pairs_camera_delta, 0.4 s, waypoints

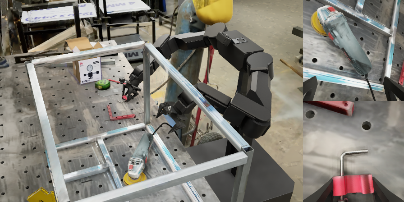R -149 -20 2076, -49 85 19, -54 -47 70, 49. L 56 101 1550, -62 68 39, -56 -73 38, 89. Camera 1175, 0 -83 -56

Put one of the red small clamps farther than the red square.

R: position x=-2 y=-35 z=-28 rotation rx=-0.3 ry=-0.9 rz=+1.5 grip=-43 | L: position x=+0 y=+0 z=+0 rotation rx=+0.0 ry=-0.1 rz=-0.1 grip=+1
